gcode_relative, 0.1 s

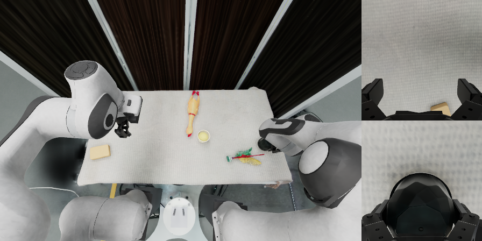R 402 -466 43, 0 0 -100, -98 -17 0, 68. L 333 256 315, 1 -2 -100, -100 -3 -1, 85. Camera 121 19 896, 40 4 -92, 11 -99 0

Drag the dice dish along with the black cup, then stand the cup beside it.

T1 G91 G1 X-0.3 Y8.8 Z0.1 A0.0 B0.0 C0.0 S27.8
